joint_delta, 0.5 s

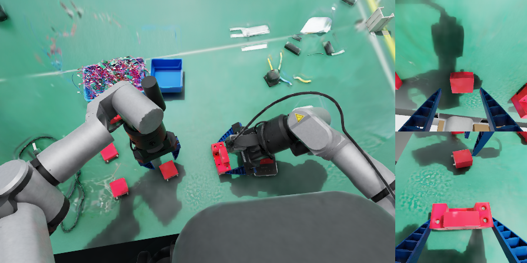R joints -27 -41 34 -84 92 -66 7, 311 -76 38, -10 68 -72, 99 15 1, 90. L joints -53 35 -55 -83 72 88 21, 310 108 53, -24 -8 -97, 33 -94 0, 63. Camera 141 25 873, 30 -3 -95, -10 -99 0

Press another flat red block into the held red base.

R500500500500500500500458 L513476484545480469523501
